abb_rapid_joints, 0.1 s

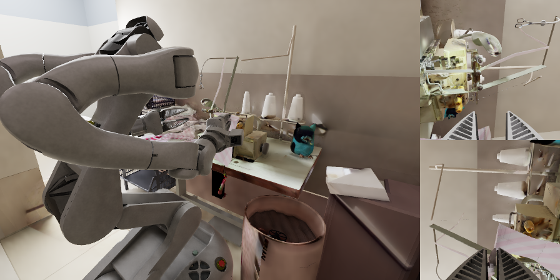R joints -139 9 22 -156 93 -33 35, 272 -166 244, 93 35 12, 14 -3 -99, 12. L joints 145 19 19 -151 -69 -7 -39, 219 32 238, 91 -38 14, -13 4 99, 36. Camera -385 -627 443, 72 61 -34, 65 -76 0
T_ROB_R: MoveAbsJ [-138.8,8.7,22.3,-156.3,93.5,-33.2,35.1], vmax, fine, tool0;
T_ROB_R: g_MoveTo 11.8;
T_ROB_L: MoveAbsJ [144.7,19.2,18.9,-151.3,-69.3,-7.0,-39.3], vmax, fine, tool0;
T_ROB_L: g_MoveTo 35.6;

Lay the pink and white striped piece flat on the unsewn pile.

T_ROB_R: MoveAbsJ [-141.6,11.0,13.3,-158.5,83.8,-31.0,36.3], vmax, fine, tool0;
T_ROB_R: g_MoveTo 9.1;
T_ROB_L: g_MoveTo 35.2;
